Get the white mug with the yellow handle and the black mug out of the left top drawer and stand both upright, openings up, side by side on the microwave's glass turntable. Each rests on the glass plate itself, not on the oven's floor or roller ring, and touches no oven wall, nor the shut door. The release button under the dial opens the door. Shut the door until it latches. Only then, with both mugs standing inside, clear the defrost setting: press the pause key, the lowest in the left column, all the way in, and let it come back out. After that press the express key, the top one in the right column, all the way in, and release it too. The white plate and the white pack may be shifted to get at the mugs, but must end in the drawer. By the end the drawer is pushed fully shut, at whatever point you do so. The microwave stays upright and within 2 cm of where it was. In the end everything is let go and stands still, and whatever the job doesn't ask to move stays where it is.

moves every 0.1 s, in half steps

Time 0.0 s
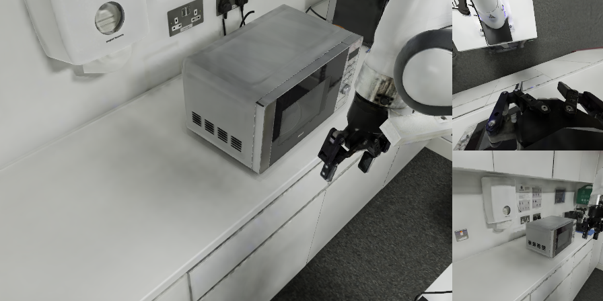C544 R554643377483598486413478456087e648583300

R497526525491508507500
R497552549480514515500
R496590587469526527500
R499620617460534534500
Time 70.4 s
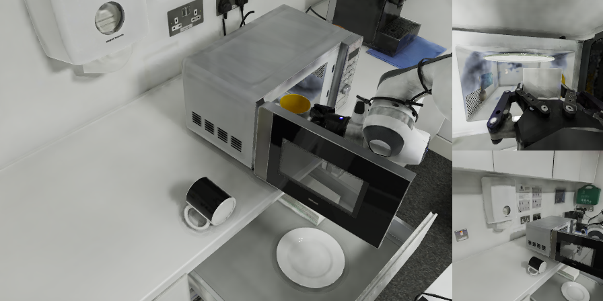C544 R539680465418519555444501417081e614583352

R416538573495502493490
R419536570493502493490
R423534570493502493490
R425532567493502495490
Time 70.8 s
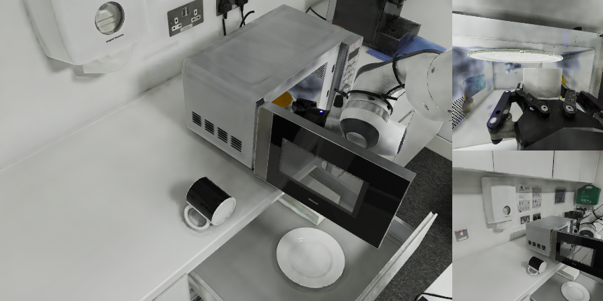C544 R529681473418519554445503417081e608587358

R429532565491504495490
R432534560492504497490e440546545
R439536555489504495490e443546541
R443538551489504495490
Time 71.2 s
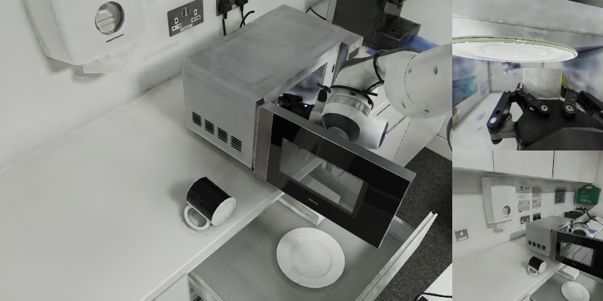C544 R521681478418519555445503417081e603591361

R454540545491504495490
R464540542492504497490
R477544536492504497490
R486548528491504495490
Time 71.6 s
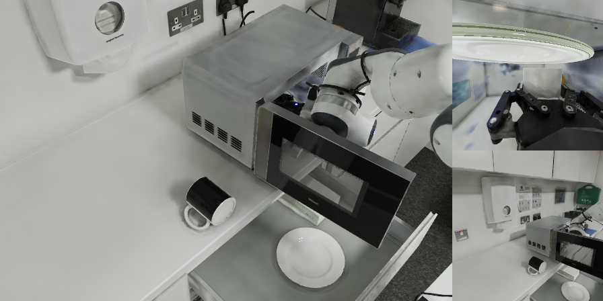C544 R516683481418520554445503417081e599594364

R491542523491504495490
R493536519492504497490
R492530517492504497490
R492526517492504497490
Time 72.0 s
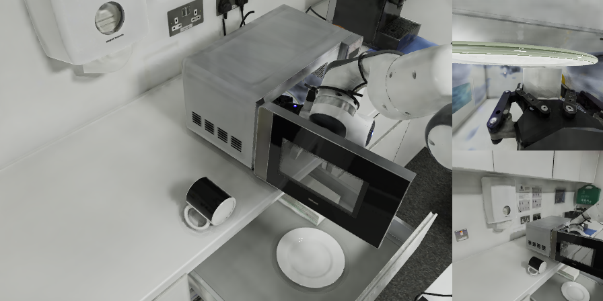C544 R515685482419520555445502417081e598595365

R492526515492502497490
R492526515492502497490
R492524513493502497490
R493520509
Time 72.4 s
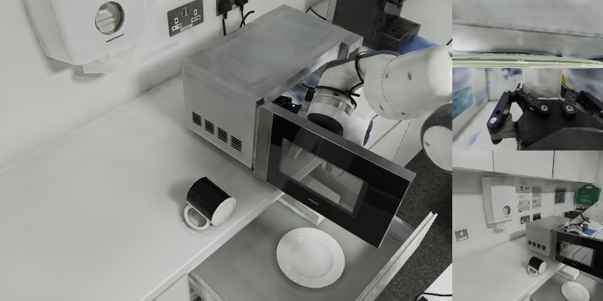C544 R515687484419522555444501417081e597596366

R495512505
R498504500
hold
R503500495
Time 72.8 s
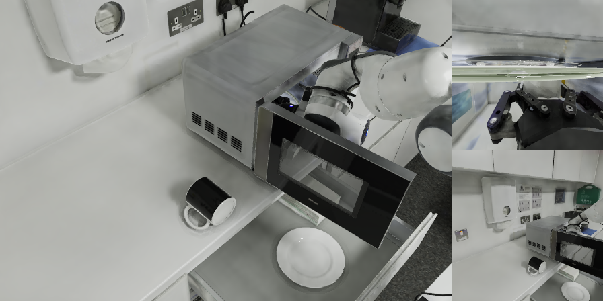C544 R514688485420523555443500418081e596598367

R503500495
R503500495
R503500495
R503500495
R503500495
R503500495
R503500495
R503500493500500500514
R505500493500500500507
R509500491500500500507
